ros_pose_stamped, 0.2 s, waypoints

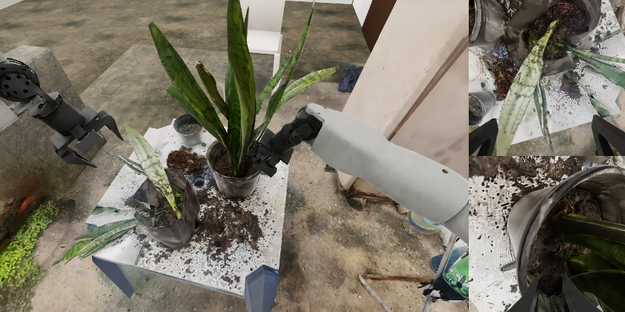R 615 -12 186, 14 47 -87, 36 79 49, 19. L 522 373 331, 7 -32 -94, -74 61 -27, 84. Base. Camera 157 60 743, 65 1 -76, 1 -100 0
right_pose: {position: {x: 0.6150, y: -0.0122, z: 0.1859}, orientation: {x: 0.197, y: 0.946, z: 0.255, w: 0.021}}
right_gripper: {position: 0.0187}
left_pose: {position: {x: 0.5219, y: 0.3733, z: 0.3305}, orientation: {x: 0.409, y: -0.897, z: 0.165, w: 0.034}}
left_gripper: {position: 0.0837}
base: {forward: 0.0000, left: 0.0000, turn_left: 0.000}

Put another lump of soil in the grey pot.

right_pose: {position: {x: 0.6221, y: -0.0077, z: 0.1694}, orientation: {x: 0.201, y: 0.946, z: 0.255, w: 0.020}}
left_pose: {position: {x: 0.5217, y: 0.3735, z: 0.3307}, orientation: {x: 0.410, y: -0.897, z: 0.163, w: 0.034}}
left_gripper: {position: 0.0848}
